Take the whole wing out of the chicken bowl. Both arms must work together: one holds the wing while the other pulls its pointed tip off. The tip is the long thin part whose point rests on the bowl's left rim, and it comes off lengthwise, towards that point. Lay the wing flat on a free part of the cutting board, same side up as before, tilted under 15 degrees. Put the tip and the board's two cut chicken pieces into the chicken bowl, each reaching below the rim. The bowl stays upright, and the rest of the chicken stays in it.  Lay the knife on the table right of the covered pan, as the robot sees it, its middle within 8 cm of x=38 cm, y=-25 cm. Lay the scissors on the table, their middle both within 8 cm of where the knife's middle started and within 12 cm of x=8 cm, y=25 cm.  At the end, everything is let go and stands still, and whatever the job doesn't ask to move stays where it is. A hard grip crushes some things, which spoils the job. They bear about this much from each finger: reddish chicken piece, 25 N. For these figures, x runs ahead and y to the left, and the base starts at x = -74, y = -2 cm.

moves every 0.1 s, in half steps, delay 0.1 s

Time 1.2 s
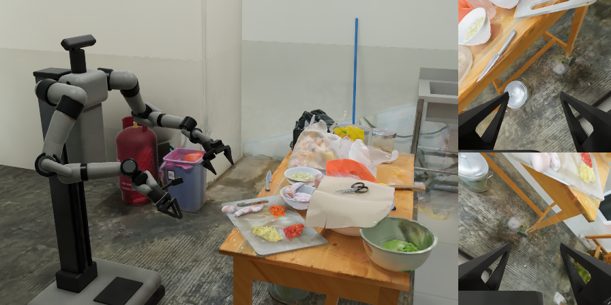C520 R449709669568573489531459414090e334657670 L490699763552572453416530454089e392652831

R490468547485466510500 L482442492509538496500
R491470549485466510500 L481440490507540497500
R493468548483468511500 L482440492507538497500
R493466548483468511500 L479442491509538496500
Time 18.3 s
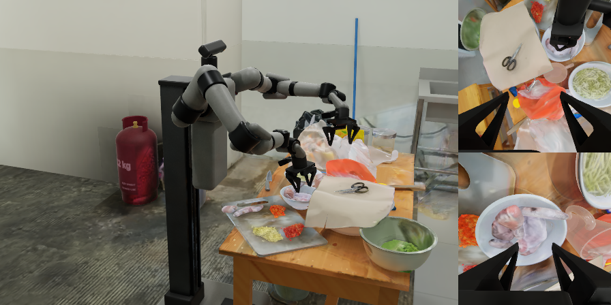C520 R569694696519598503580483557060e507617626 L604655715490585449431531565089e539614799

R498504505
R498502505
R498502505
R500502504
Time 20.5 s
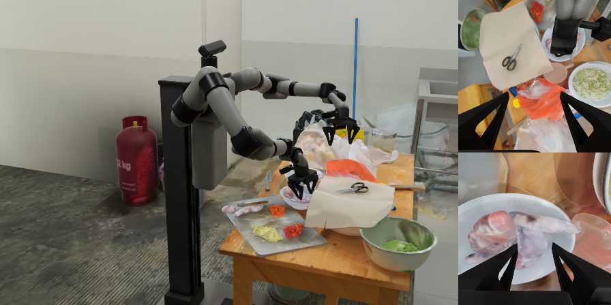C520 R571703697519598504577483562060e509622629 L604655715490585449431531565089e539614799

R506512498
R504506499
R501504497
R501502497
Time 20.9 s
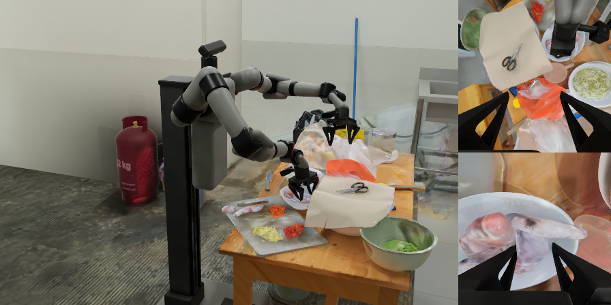C520 R572705698519598504576482562060e509623630 L604655715490585449431531565089e539614799

R501502497
R503502497
R501502497
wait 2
R499502498500500500495
R499502498500500500495
R501500497500500500490
R502498499500500500490
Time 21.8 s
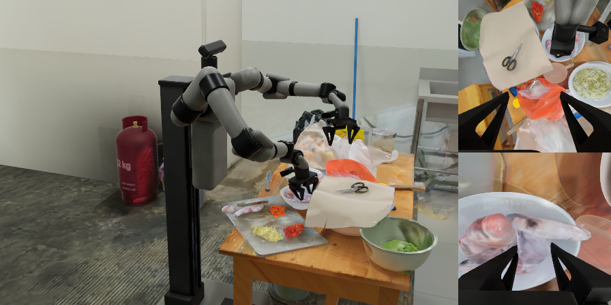C520 R572705697519598504577483562053e509623630 L604655715490585449431531565089e539614799

R500498500500500500490
R500498500500500500490
R500498500500500500495
R502498499500500500495
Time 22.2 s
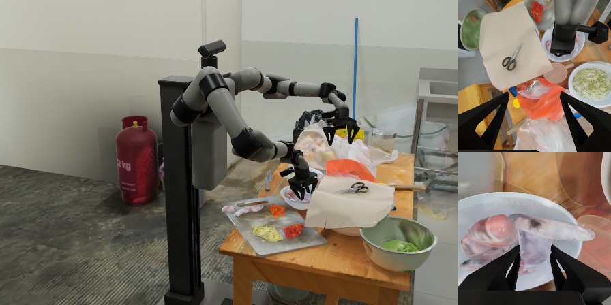C520 R572705697519598504577483562047e509623630 L604655715490585449431531565089e539614799

R501478497500500500495
R502456495500500500505
R500432494 L489496494497508497500
R496422495 L475492486492514495500
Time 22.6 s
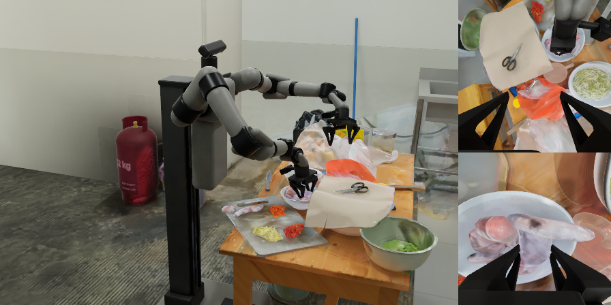C520 R571701697519598504576483562047e509621629 L604655715490585449432531566089e539614799

R495440498 L475494486492512497500
R491444488503500501500 L463494482492516495495
R481436479508500503500 L451488474486524490495
R487444482507500502500 L457490478488520492492
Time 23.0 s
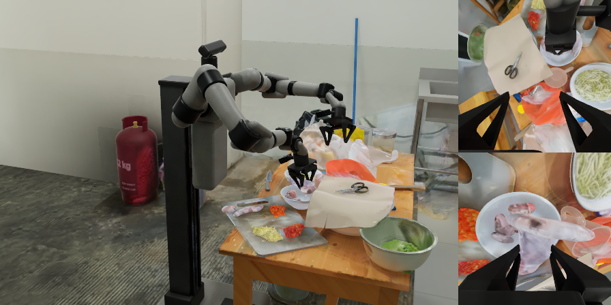C520 R570689696519598506576482562047e507614625 L599653712488583445441538571086e538613800

R485462478516496502500 L456494480489520494490
R476474475527492509500 L444488472486526490491
R472474461533494509500 L435484465483532489490
R473478457533494509500 L436484467483532489493
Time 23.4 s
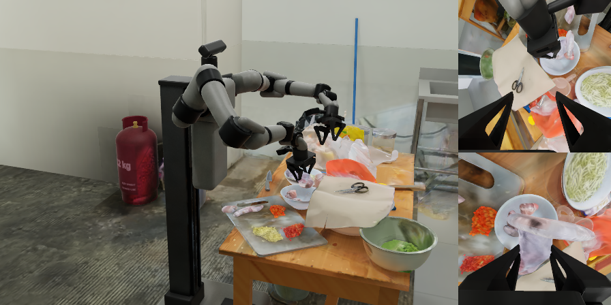C520 R566681692515597521574475562047e499610618 L589650707484578440457549576072e536613802

R468480461534492511500 L438484466481530488490
R471478462534492511500 L436484467481530488494
R473480457533494509500 L436486467482530487490
R472480455533494509500 L436484467482532487494
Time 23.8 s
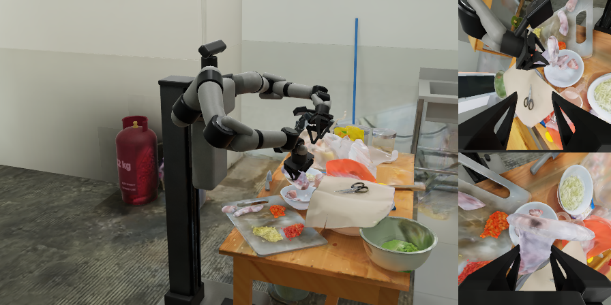C520 R560676685507589545572465560047e488608611 L577646700477572435478561576058e536615802

R471480458532492511500 L435482465482532487490
R474478459534492511500 L437482464482532487494e508522486
R474478461533494509500 L435484463482532487490e510526481
R475482462530494510500 L440482461482530486494
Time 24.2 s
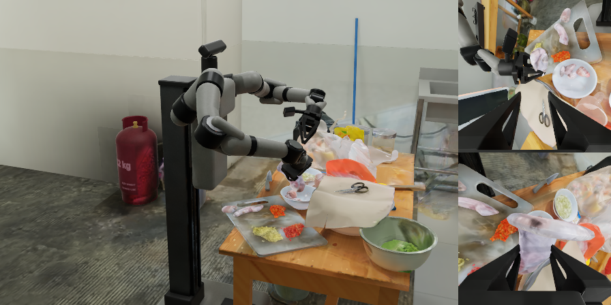C520 R555672677498576565571455555047e482607609 L564644694468567433499570571045e537620800

R484488476517496506500 L460486473486520492500
R493490488511498502500 L467502474492512497500
R492488495511496502500 L473510474496508495500
R494492489508496503500 L468510472496510495500
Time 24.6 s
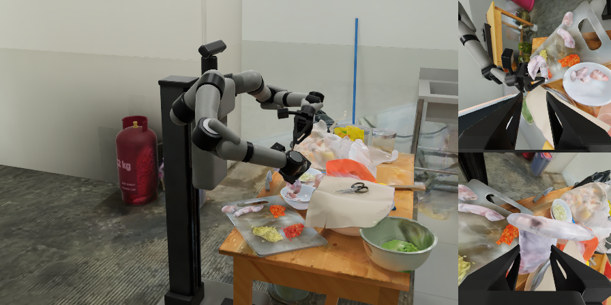C520 R551670673493567574571451550047e480609608 L557642688463563432512576564040e538626796

R497494493505498502500 L480508482497506497500
R500492500 L485510484
R501494504 L488512485e502502495
R503494503 L487514488e502500495
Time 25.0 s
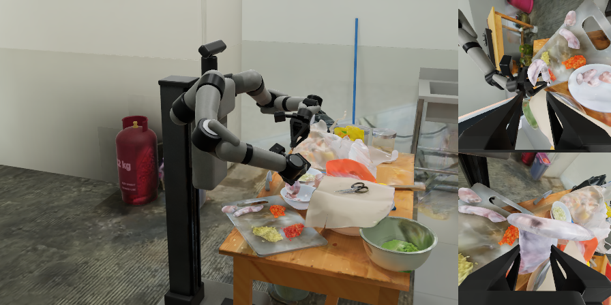C520 R551670671492564576572451550047e479609608 L553644684462563432515577562040e539630793

R503494501 L493508488
R503494501 L496506489
R501496502 L491506486
L491508488
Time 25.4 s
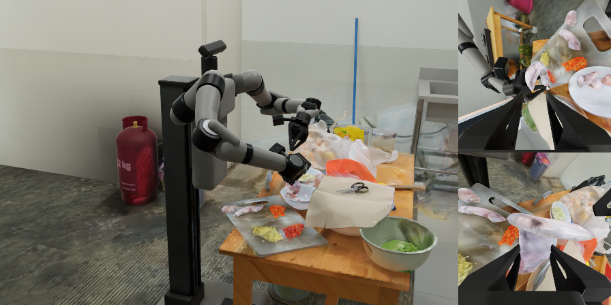C520 R551670671492564576571450549047e479609608 L552647682462563433515576563040e539631792

L493504492
L496502495
L497502497e503494501
L497502499e503492501
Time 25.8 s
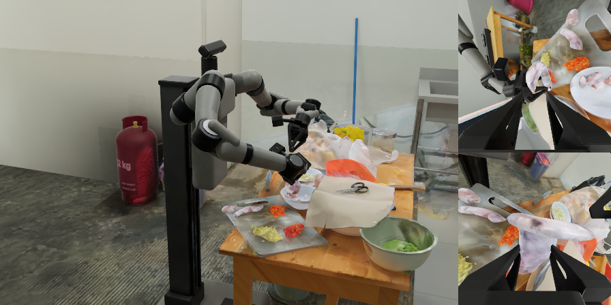C520 R551670671492564576571450549047e479609608 L551647681461563432515577562040e539632792

hold
hold
hold
R500500500500500500490 L492510484
L483518468501498502500
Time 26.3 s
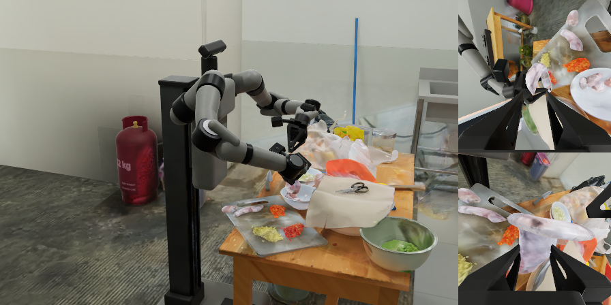C520 R551670671492564576571450549047e480609608 L551648680462563432515576563040e539632791

L475522462
L476522466
L478528470
L480528471
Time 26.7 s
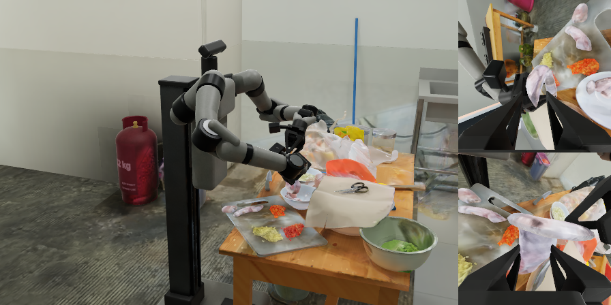C520 R551669671491564576571450550047e480609608 L548652674462563432515577562040e539637787

L487516483501502502460e500508489
L496508495501500502460e504496499
L499498498498500501474
L499498498498500501477
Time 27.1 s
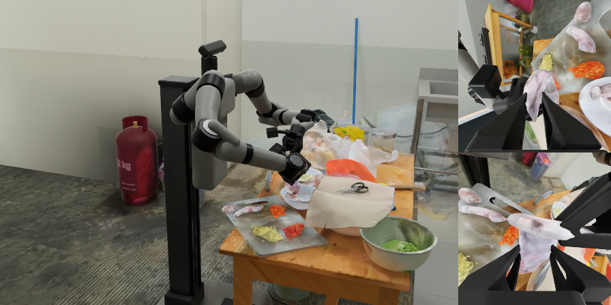C520 R551670671491564576571451550047e480609608 L546655671461563433514576563023e539640785

L499498498500500500477
L497498499500500500477
L505494502
L511490506
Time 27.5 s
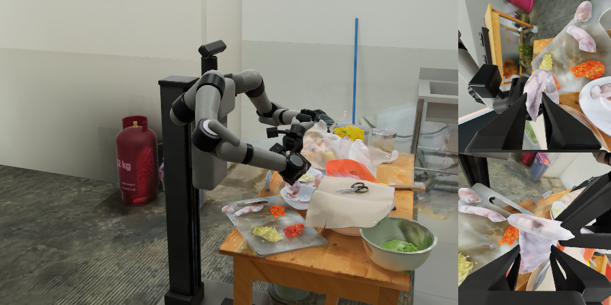C520 R551670671491564576571451550047e480609608 L546655671462563432514576563023e539639785

L521480509
L526478512
R496504495 L523480510
R497504497 L519486510
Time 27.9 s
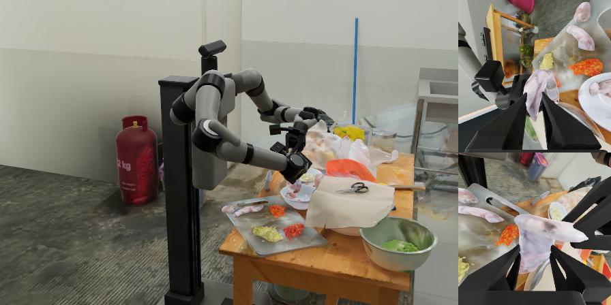C520 R552669672492563577571449548047e480609608 L549652672461562432514577563023e540637786

R497502497 L514492510
L514492510
L514492510e508476505
L514492510e508474505
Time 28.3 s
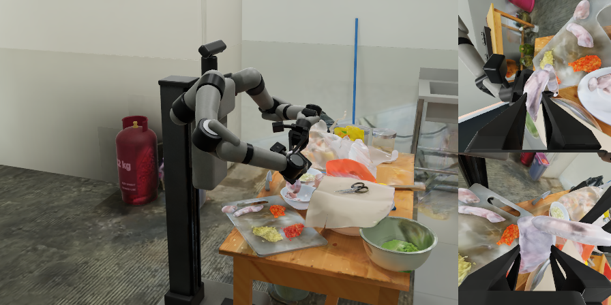C520 R551669671492564577571450549047e480609608 L552650674462562432514577562023e542635786

L512490508
L507492506
L504498505
L501500504
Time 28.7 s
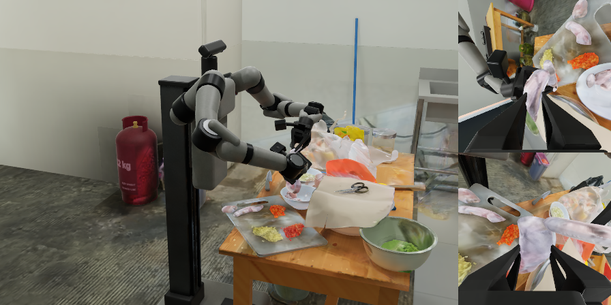C520 R551669671492564577571450549047e479609608 L554649675462563432514577563023e543632787

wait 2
R498504488493504505505 L507504508502494506505
R494510474486510509500 L515512511505484509500
R492514456480516514500 L523520517511474511500
R492512445475520518500 L519524521512470515500
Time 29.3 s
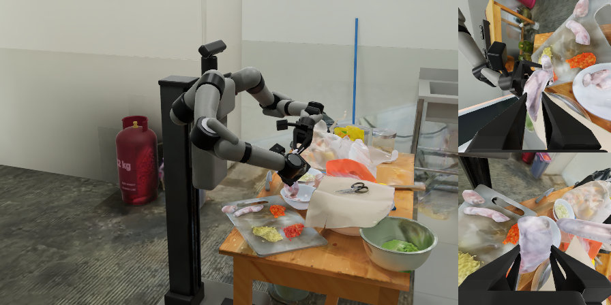C520 R550671668491568573576457549047e478607608 L556650676465563431507575566023e542630789

R491512442473522519500 L521524522513468517500
R492508445475522518500 L522526524513468517500
R492510445475522518500 L523526521513470517500e490458530
R490512446474522521500 L523526521513470517500e492452524
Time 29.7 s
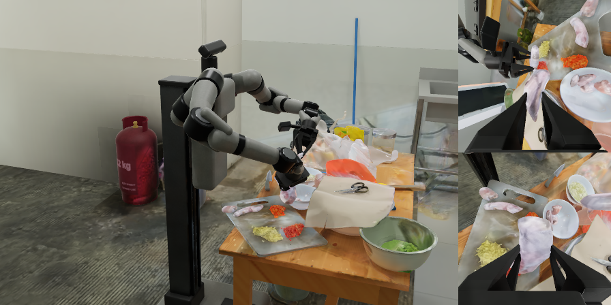C520 R547675657491579560587477544047e474600607 L562655680474566430483569571023e538626795

R490510446474520521500 L524524523514468514500
R491508448475520518500 L526518522514468514500
R491510448475522518500 L521522522512470515500
R488514447473522519500 L524528523513468517500
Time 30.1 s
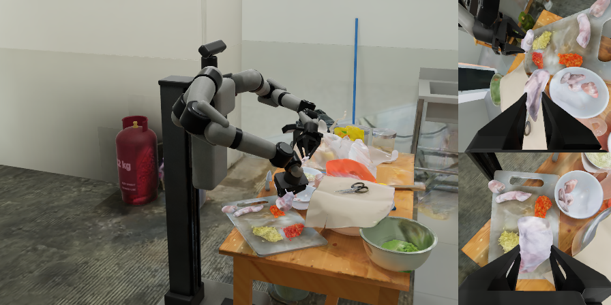C520 R544679646486587547594497533047e471595607 L568659685483570431460559570023e537618799

R490512446473520519500 L517530523513468517500e497462508
R491510443473518519500 L515528522513470517500e500462504
R491512443473520519500 L517522521514470514500
R492514445473520519500 L520520520513468512500
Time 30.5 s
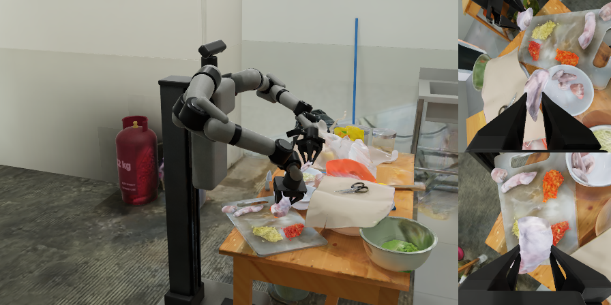C520 R541682635479592533597516518047e471593608 L572666689489575434438547563023e536613801

R492514445475520518500 L504526516512470515500
R494512445474520516500 L502528516512470515500e503480497
R496510456479516512500 L499528515512470515500e504478494
R498506471485510510500 L506522517511468513500
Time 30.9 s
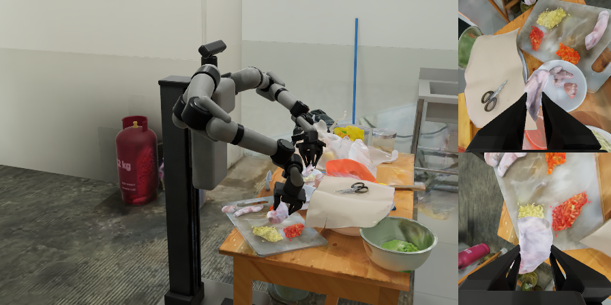C520 R538685625470593520595530501046e473593608 L572672693495580440421534551023e536610801

R503502486493506505500 L512524519513466512500
R505498492 L495530515512468515500
R507498495 L485534510510472515500e510502488
R505498496 L486536509510472515500e511500485
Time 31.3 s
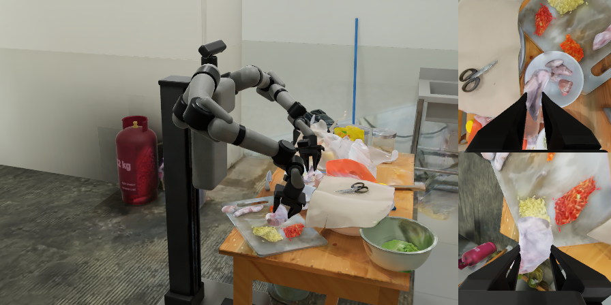C520 R537686623467593517594534497046e474593608 L574679698501585447408522533023e537610800

R505496496 L499538513511472513500
R507496495 L505534509510474509500
R505498496 L493550505505486507500
R504498499 L487568501500496504500e502524489
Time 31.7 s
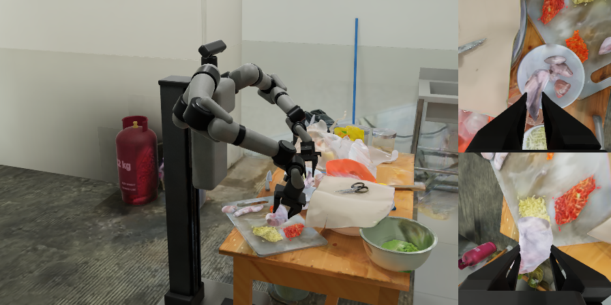C520 R537686622467593517594534496046e474593608 L574686700503589454402513517023e539613797

R503498501 L488566502e502520489
L499546498
Re506490504 L510514492499500496514
Re506490504 L500508496500500500511
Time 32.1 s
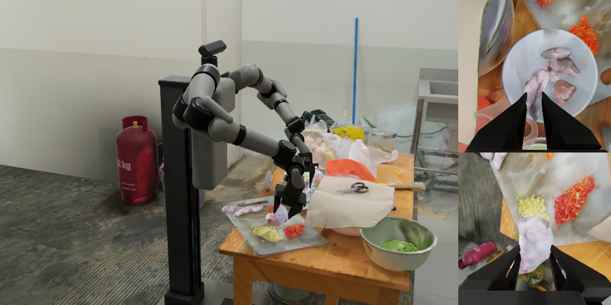C520 R537686622467593517594534496046e474593608 L572697701502589454402510516025e539617795

L499502498500500500506
hold
hold
hold
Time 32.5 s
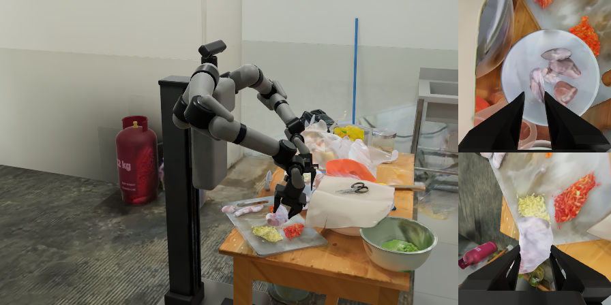C520 R537686621467593516594534495046e475592609 L572698700502589454402510516034e539617795

L497480510
L494458519
L485444506501512502500
L481442488501526502500e506444500
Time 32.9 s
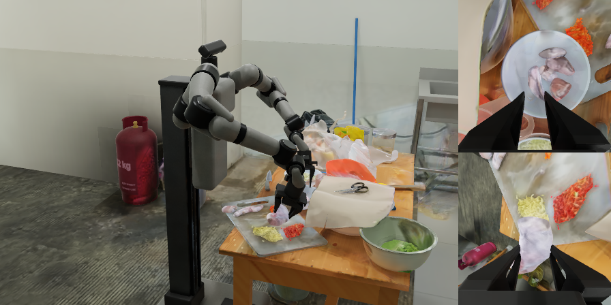C520 R538686622468593517594533495046e475592609 L571694703501589454402510516034e539614796

L459454471500536504506e511456489
L453464467501536502506
L446480465501534502506
L430488462500534504500
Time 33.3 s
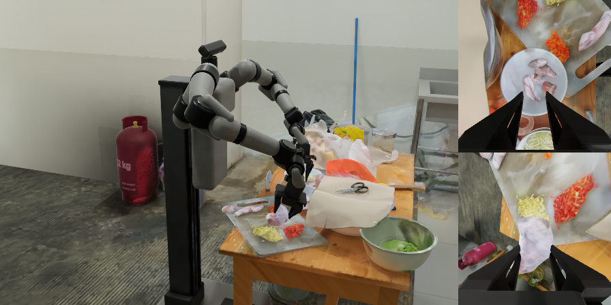C520 R538686622468593517594534495046e475592609 L564687698490589456407508537039e540607795

L441492469498526505500
L444492470500528504500e515490477
Re506490504 L437496468501532504500e519488471
Re506490504 L456492474501524502500
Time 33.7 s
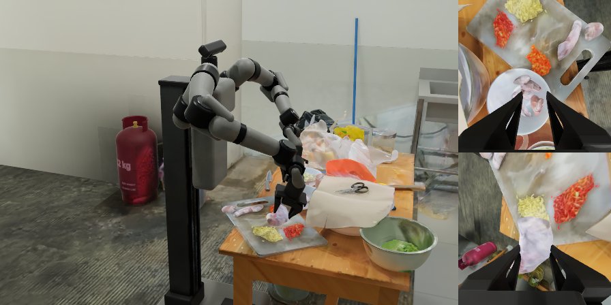C520 R537686622467593517594534495046e475592609 L550687693478589459416504555041e542608792

R504496499 L462492474498524501505
R506496500 L446498476501530504505
L449498479500524504500
L452496475499524503500e518494469
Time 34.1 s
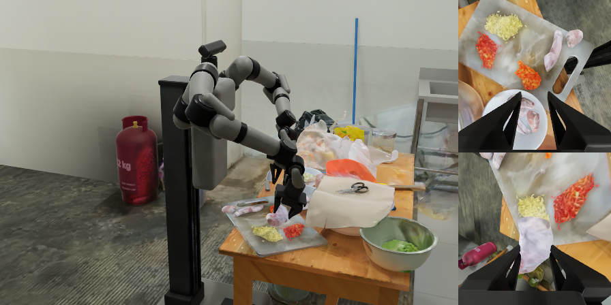C520 R537686622468593517594534495046e476591609 L541686687470588463427503568045e545609787

L446500476503530503500e523494459
L454494475501526502500
L456494474498524501505
R496502500 L445504478501528504505
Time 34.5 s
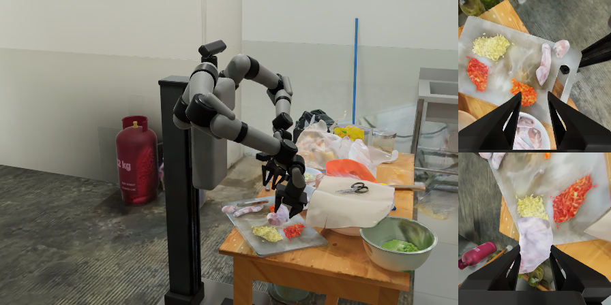C520 R538685622468593516594533495046e476591609 L532686683463588469439502579046e549610781

L443504479502526506500
L456510485501518502500
L463518493502512499500e509506473
L462520495503510501500e507506474
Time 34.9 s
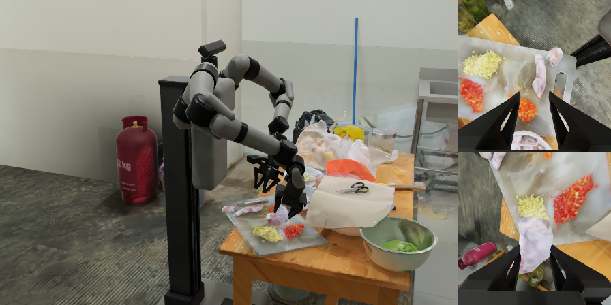C520 R538686622468593517594534495046e476591610 L522689679457587475451501587050e551613775

Re506490504 L473510491498508501500
Re506490504 L483512496
R504496500 L485516501
R507496502 L483514500
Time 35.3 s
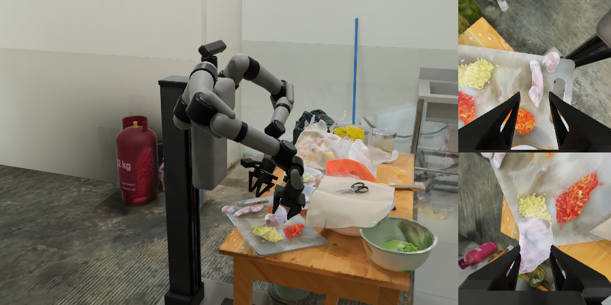C520 R537686621467593517594534495046e476590610 L517692678456587477455500589050e552615772

L487512499
L489512500
L488512502
L488512502
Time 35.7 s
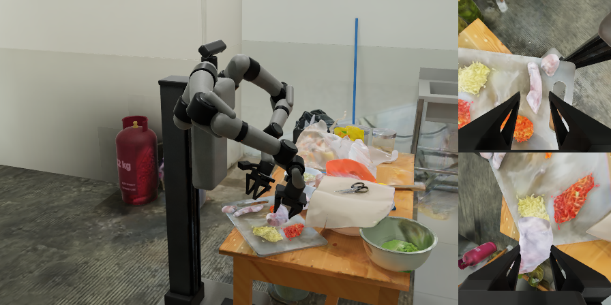C520 R538686622468593517594534495046e476590610 L515694678456587477455501589050e552617771

L492508501
L498504501
hold
hold
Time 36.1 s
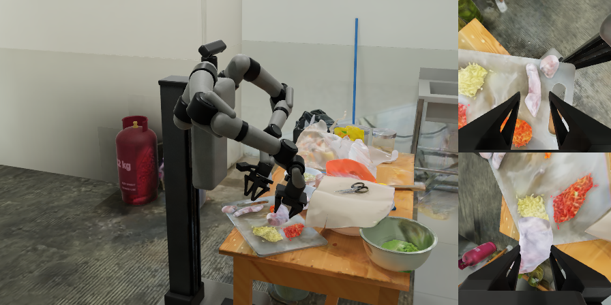C520 R538686622468593517594533495046e476589610 L514695678456587477455500589050e552618771

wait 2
L496522500
L490542497
L487552499
L489546498
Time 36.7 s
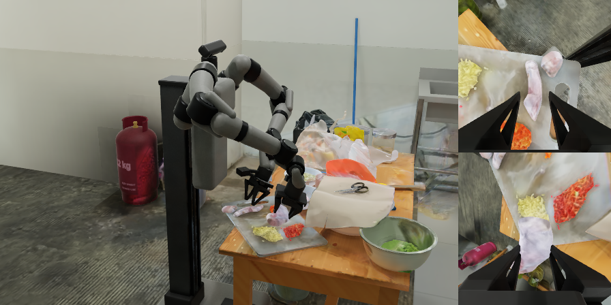C520 R538686622468593517594534495046e476589610 L514701678457587478454500589050e551621770

L495530498
L494518500
L495508498
L497510499
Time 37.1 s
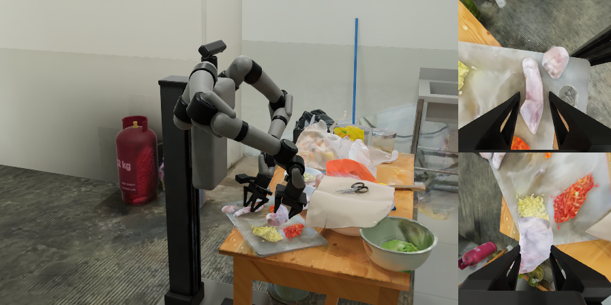C520 R538686622468593517594534495046e476589610 L513707678456587478454500589050e551624768

L496506500500502500495
L496500500500502500495
L496498500501500502491
L497498499501500502491
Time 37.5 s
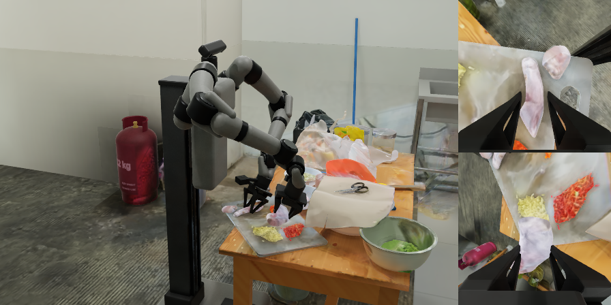C520 R538686622468593517594534495046e476589610 L513708678456587478455500589043e550625768

L496498500501500502491
L496498501501502502491
L498498501500500500491
L498500501500500500491
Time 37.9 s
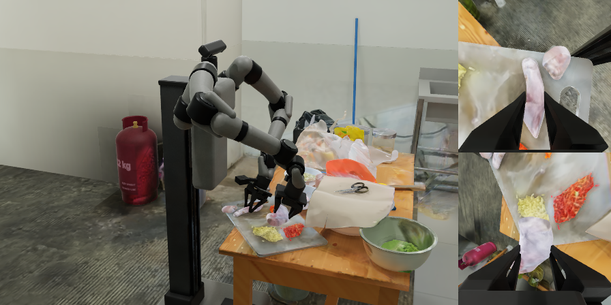C520 R538686622468593517594534495046e476589610 L513708678456587478455500589029e550625768

L500498500500500500491
L500498500500500500491
L500498500500500500491
L500500500500500500495
